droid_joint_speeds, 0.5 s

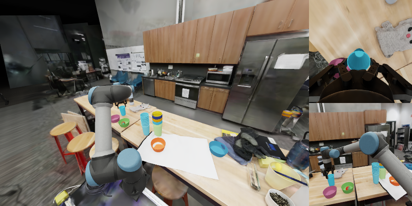R joints -138 -46 60 -104 -90 -10, 482 621 120, 0 0 -100, 79 -61 0, 71. Camera -202 -306 678, 75 49 -44, 52 -85 -5

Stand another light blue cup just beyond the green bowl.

[0.00, -0.03, -0.08, 0.11, 0.00, 0.00, 0.00]
